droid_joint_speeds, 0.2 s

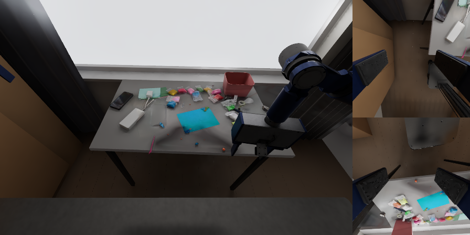R joints -8 58 20 -112 89 107 -92, 353 -248 190, 0 0 -100, 16 99 0, 86. L joints -166 -56 106 -74 -41 133 -5, 531 593 376, 18 0 -98, -1 -100 0, 86. Torso joints 478. Base. Head 0 49. Camera 117 -2 646, 66 0 -75, 0 -100 0

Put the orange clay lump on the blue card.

[0.00, 0.00, 0.00, 0.00, 0.00, 0.00, 0.00, 0.00, 0.00, 0.00, 0.00, 0.00, 0.00, 0.00, 0.00, 0.00, 0.000, 0.050, 0.007, 0.01, 0.00, 0.00]
